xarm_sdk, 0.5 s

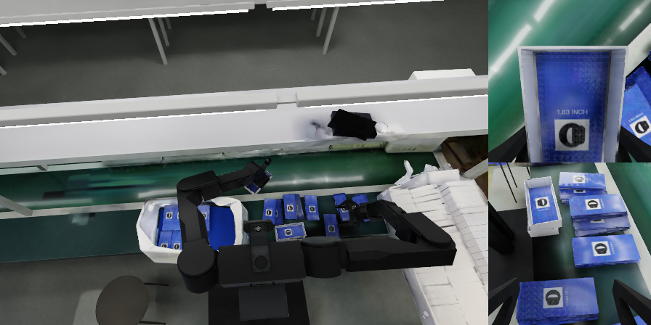R 224 -408 157, 14 76 -63, 98 -19 0, 85. L 455 -52 130, 11 -17 -98, -73 -68 3, 69. Camera -136 45 1374, 49 -2 -87, -8 -100 -2
right.set_servo_cartesian([224.2, -407.9, 156.7, 179.8, -50.6, 79.5])
right.set_gripper_position(719)
left.set_servo_cartesian([455.4, -52.2, 130.2, 178.2, -11.6, -46.5])
left.set_gripper_position(584)

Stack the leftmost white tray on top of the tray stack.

right.set_servo_cartesian([224.5, -407.7, 156.8, 179.8, -50.6, 79.5])
right.set_gripper_position(725)
left.set_servo_cartesian([352.3, -155.3, 136.3, 179.6, -12.0, -77.5])
left.set_gripper_position(568)
